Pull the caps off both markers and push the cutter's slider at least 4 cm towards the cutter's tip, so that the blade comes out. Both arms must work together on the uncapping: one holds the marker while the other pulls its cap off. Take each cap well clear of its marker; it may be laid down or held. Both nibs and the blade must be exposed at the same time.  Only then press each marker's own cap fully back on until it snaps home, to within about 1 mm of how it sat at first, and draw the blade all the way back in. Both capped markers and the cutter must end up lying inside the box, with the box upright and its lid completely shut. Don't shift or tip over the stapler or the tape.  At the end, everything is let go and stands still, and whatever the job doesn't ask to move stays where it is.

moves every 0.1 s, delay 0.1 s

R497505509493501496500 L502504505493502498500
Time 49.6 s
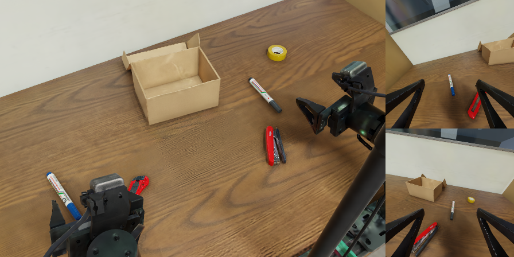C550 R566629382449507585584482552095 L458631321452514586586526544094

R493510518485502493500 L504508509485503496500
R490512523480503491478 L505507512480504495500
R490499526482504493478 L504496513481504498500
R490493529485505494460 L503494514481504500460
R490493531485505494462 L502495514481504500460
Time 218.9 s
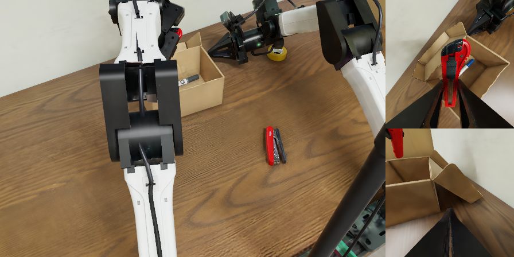C550 R512662454404527496495497600000 L485636415518581556589511456025

L510488510505502497490
L509487507504502498490
L509487506504502498490
L509487505503502498490
L508487505503502498490
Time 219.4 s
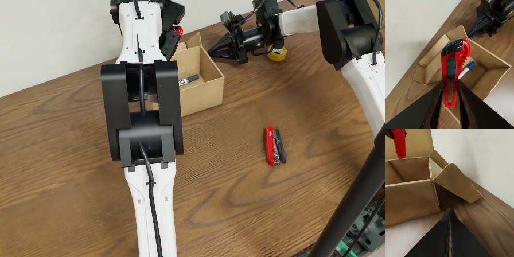C550 R512662454404527496495497600000 L485636417518580557589511456025

L508487505503502498490
L507490503503502498490
L505495501
L503497500
L501498500
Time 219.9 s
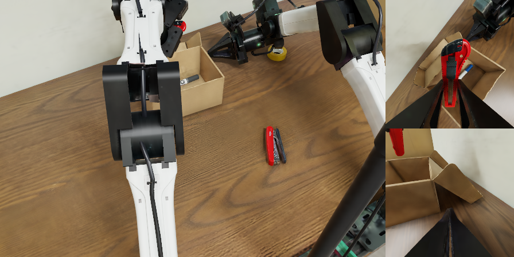C550 R512662454404527496495497600000 L487634418520578559588511455025

L500498500
hold
hold
hold
hold
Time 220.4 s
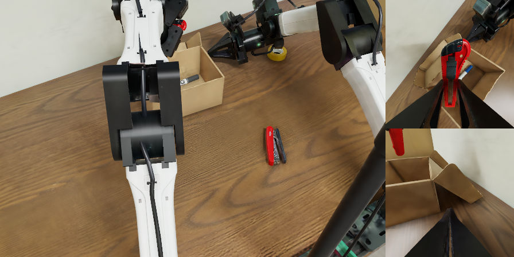C550 R512662454404527496495497600000 L487634418521578559588511455025

hold
hold
L500498499
L500497499
L500496500
L499496500
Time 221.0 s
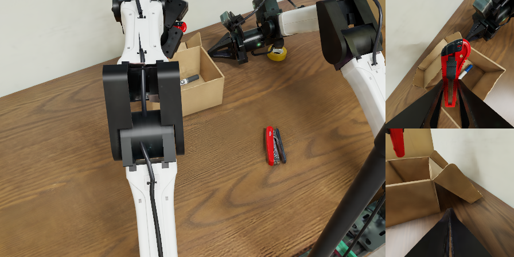C550 R512662454404527496495497600000 L487635418521578559588511455025

L500495500
L500495500
L500495500
L500495500
L501511498496499500490
L502526496491498499490
L502530496490498500490
L500540501490498500490
L499550503490498501490
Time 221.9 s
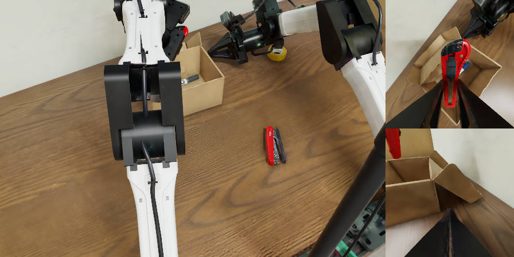C550 R512661454404527496495497600000 L489637416522581554589507454025

L497551502490498501490
L497547501491499501490
L497541501493499501490
L497537501495499501490
L497535501495499501490
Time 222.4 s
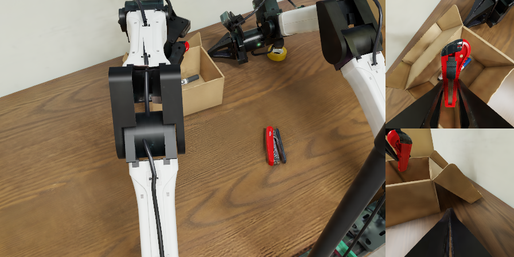C550 R512661454404527496495497600000 L489646416522584549589504454025

L497537498494499501490
L497540497494499501490
L497542497493499501490
L497541496493499501490
L497538497494499501490
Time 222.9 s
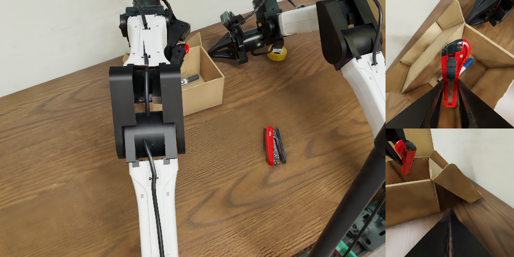C550 R512661454404527496495497600000 L489649417522584550589504454025

L497539496494499501490
L498537495493499501490
L498533495493499501490
L498531496494499501490
L497531497494499501490
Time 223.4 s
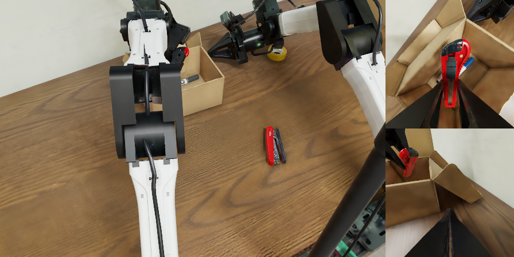C550 R512661454404527496495497600000 L489651417522584549589504454025

L497531496494499501490
L498530496494499501490
L498526497495499501490
L498518498497499501490
L499507499
hold
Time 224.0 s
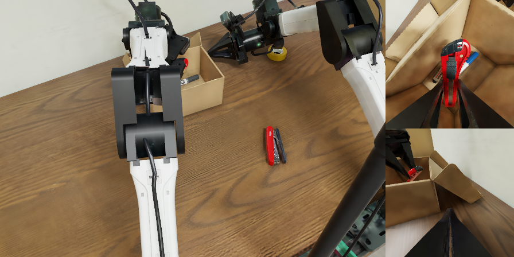C550 R512661454404527496495497600000 L488659415520587545589502455025

L500498501
L500498501
L500498501
L500498501
L500498501
L500498501
L500498501
hold
L500498500
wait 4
L501499500500500500516
L501499500500500500516
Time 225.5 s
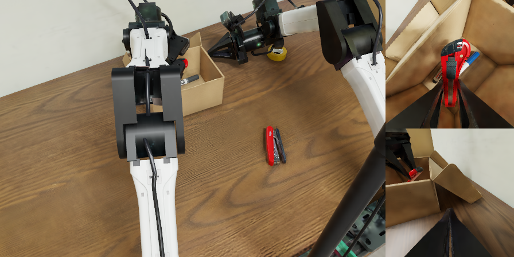C550 R512661454404527496495497600000 L488659415520587545589503455026

L500499500500500500514
hold
hold
hold
hold
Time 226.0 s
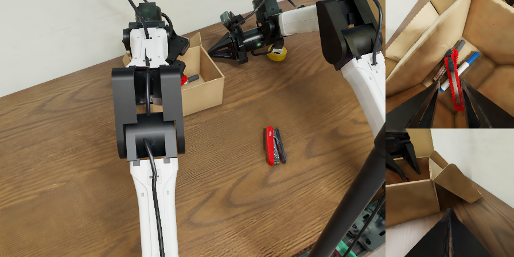C550 R512661454404527496495497600000 L488659416520587545589503455040

hold
R493503499 L500484500502500500500
R486506497 L500469500504499500500
R482510496498501499500 L500454500506499500500
R476517491496500498500 L497441500509496500500
R472524488494500497500 L495432501512492500500
R474527489494501497500 L490441498511486499500
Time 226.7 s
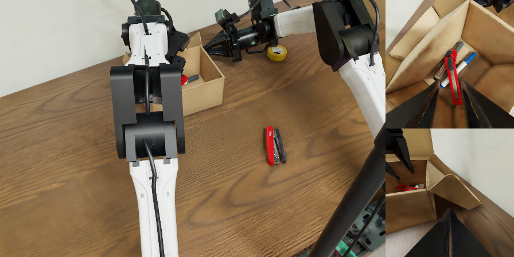C550 R505659454403525497495493600000 L488650415519585549591504458040

R478532491493501497500 L487460493508481498500
R488534493492501496500 L484481488504476497500
R495534495492501496500 L482493485502473497500
R498530497494501497500 L482493485503471497500
R499526497495501497500 L481488485504471497500
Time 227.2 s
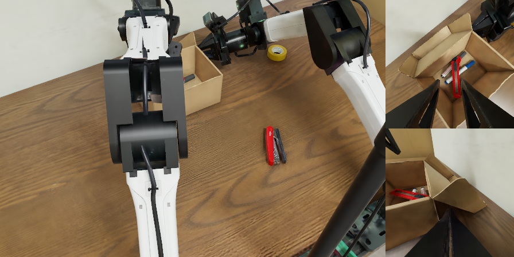C550 R500660452403525496495495600000 L484644413507581558599503483040

R500526497496501497500 L480485486505470497500
R500526497496501497500 L479484486505470497500
R499524497496501497500 L479486486505470498500
R499516497 L480488486506471498500
R499506498 L482493488506474498500
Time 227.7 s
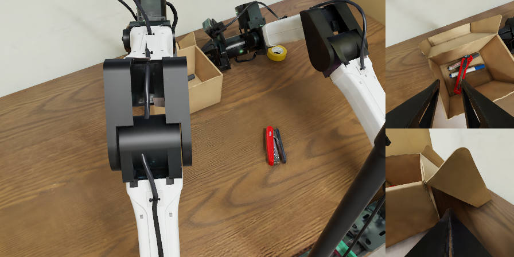C550 R500667452404528496496499600000 L479643409489579560598500518040

R499499499 L483499489505476498500
L486505492504482499500
L489507494503488500500
L492507495503492501500
L494505496502495501500
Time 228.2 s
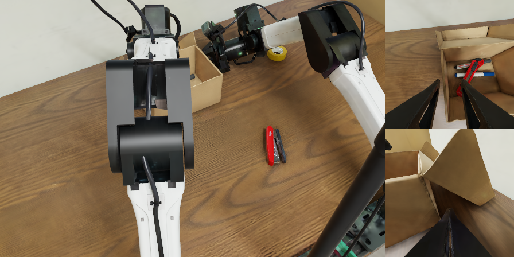C550 R500668451404528496496499600000 L476648407479577560593496537040

L495505496501496502500
L496504498501497502500
L497505498
L497507497
L497509497
